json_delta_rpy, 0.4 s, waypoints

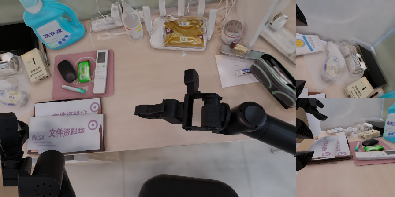R 325 137 157, 8 91 -41, -4 -40 -91, 23. L 271 604 180, 57 68 -46, 31 -70 -65, 94. Camera 150 5 882, 29 14 -95, 5 -99 -13

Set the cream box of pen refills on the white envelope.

{"right": {"position": {"x": -0.1, "y": 0.0, "z": -0.2}, "grip": 0.25}, "left": {"position": {"x": 131.4, "y": 35.5, "z": -69.1}, "rotation": {"roll": -13.5, "pitch": -7.6, "yaw": 0.9}}}
